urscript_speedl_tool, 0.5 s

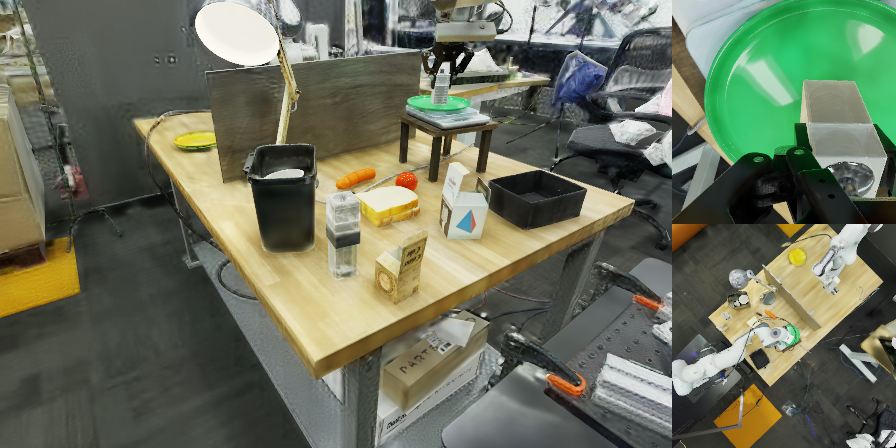R 283 204 1128, -1 97 26, -100 0 -1, 38. Camera 441, -1 49 87, 100 1 0

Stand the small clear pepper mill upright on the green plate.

speedl(in_tool([0.000, 0.000, 0.000, 0.00, 0.00, 0.00]), a=5)
rq_move(71)
